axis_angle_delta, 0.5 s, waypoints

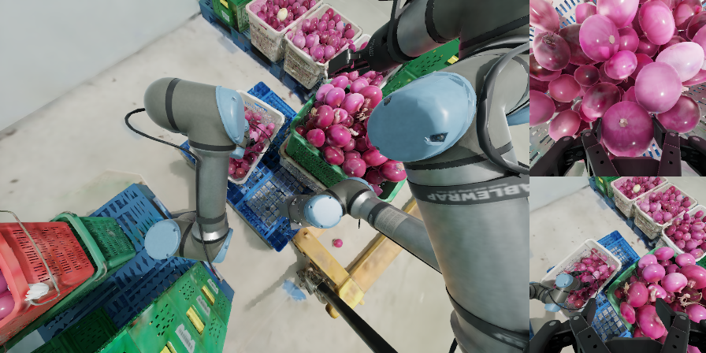R 371 -324 1056, 47 1 -88, 3 -100 0, 88. L 448 -23 406, 0 -1 -100, 29 -96 1, 73. Camera 56 -33 1381, 19 -9 -98, -15 -99 7

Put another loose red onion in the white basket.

left position: -0.3 0.0 -0.5; rotation: -0.01 0.01 -1.00 2.1; gripper: 3.3
